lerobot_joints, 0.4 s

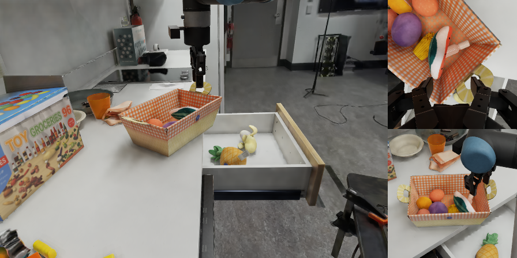R joints -211 -62 69 -99 -90 -62, 668 -238 344, 2 -1 -100, 52 -85 2, 58. Camera 379 456 557, 36 -81 -45, -92 -39 -4
{"j1.pos": -210.6, "j2.pos": -61.8, "j3.pos": 69.1, "j4.pos": -98.7, "j5.pos": -89.8, "j6.pos": -62.2, "grip.pos": 68}

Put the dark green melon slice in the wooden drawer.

{"j1.pos": -204.6, "j2.pos": -60.6, "j3.pos": 69.2, "j4.pos": -101.5, "j5.pos": -94.9, "j6.pos": -38.4, "grip.pos": 68}
